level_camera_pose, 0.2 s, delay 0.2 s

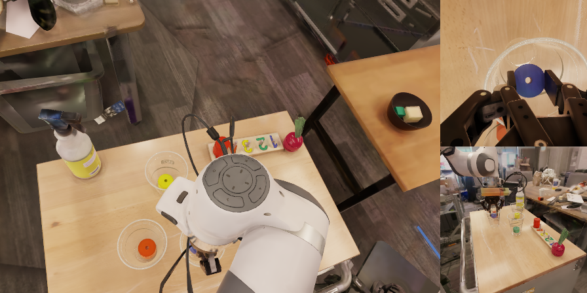R 65 621 95, -1 100 -3, 26 -2 -97, 36. Camera 704, 15 87 46, 99 -17 0
R516655274499600497526498403036

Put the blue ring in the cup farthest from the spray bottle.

R517656274500600500525500403051
